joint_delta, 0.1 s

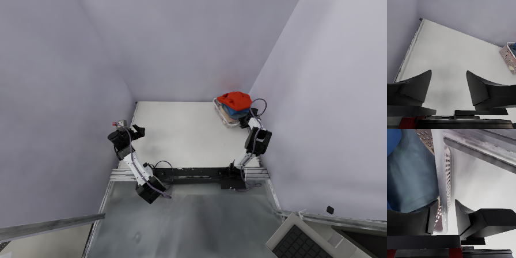R joints -21 102 71 -26 1 52, 411 -438 87, 51 -21 -84, -84 -32 -43, 41. L joints 42 41 36 -17 42 -5, 258 381 230, 96 -4 -27, 5 -94 33, 88. Camera -178 16 957, 52 -3 -85, -2 -100 3

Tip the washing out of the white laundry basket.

R512518509498526502495
